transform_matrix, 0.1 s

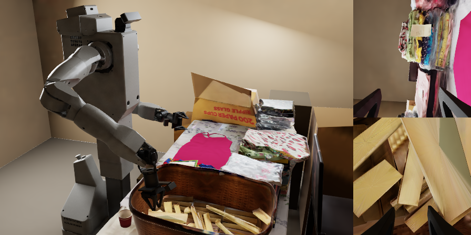R 549 -594 156, 24 -16 -96, -20 -97 11, 38. L 407 171 222, 93 -38 -2, -6 -9 -99, 67. Camera 1041 -1637 961, -34 88 -34, 93 36 0
right matrix: 0.950 -0.199 0.242 0.549 -0.163 -0.974 -0.159 -0.594 0.267 0.112 -0.957 0.156; gripper: 0.038
left matrix: -0.372 -0.056 0.927 0.407 -0.923 -0.086 -0.376 0.171 0.101 -0.995 -0.020 0.222; gripper: 0.067

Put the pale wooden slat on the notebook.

right matrix: 0.940 -0.250 0.233 0.550 -0.213 -0.962 -0.172 -0.592 0.268 0.112 -0.957 0.150; gripper: 0.037
left matrix: -0.372 -0.054 0.927 0.409 -0.923 -0.085 -0.376 0.172 0.099 -0.995 -0.018 0.223; gripper: 0.068
